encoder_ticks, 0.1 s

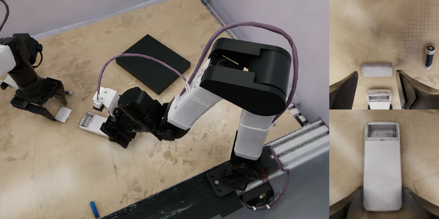R joints 50 96 28 36 2 -2, 263 -31 21, 58 60 -55, 72 -69 1, 54. L joints -22 135 112 -66 1 -68, 398 109 26, -2 1 -100, 72 -69 -2, 62. Camera -133 -23 731, 48 -20 -86, -41 -91 -1
2619,3145,2370,2456,2068,2030,54,1801,3585,3319,1295,2058,1273,62

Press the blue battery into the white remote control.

2621,3143,2377,2435,2073,2035,13,1779,3481,3240,1295,2039,1298,62
